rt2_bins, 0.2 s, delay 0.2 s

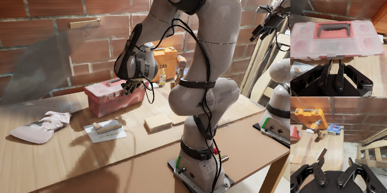R 298 -391 391, 48 1 -87, -1 -100 -1, 90. L 505 342 130, 47 6 -88, 14 -99 0, 28. Camera -408 725 633, 78 -41 -48, -47 -88 0

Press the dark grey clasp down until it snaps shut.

0 128 128 128 128 128 128 0 128 128 128 128 128 128 175
